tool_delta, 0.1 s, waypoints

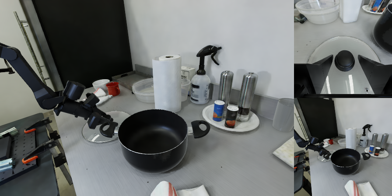R -237 370 581, 67 64 37, 48 0 -88, 67. Camera 424, -4 44 90, 100 10 0

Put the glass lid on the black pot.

R498500505500500500447
